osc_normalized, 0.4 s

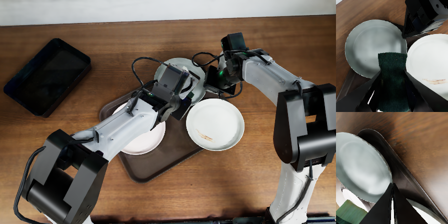R 443 -121 32, 16 34 -93, -24 -90 -37, 3. L 383 -19 82, 44 -31 -84, -63 -77 -4, 42. Camera 69 26 789, 36 -1 -93, -4 -100 -1

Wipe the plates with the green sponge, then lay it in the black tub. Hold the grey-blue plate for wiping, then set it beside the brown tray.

[0.000, 0.000, 0.000, 0.000, 0.000, 0.000, 1.00, -0.219, 0.026, 0.062, -0.019, 0.027, 0.017, 0.18]
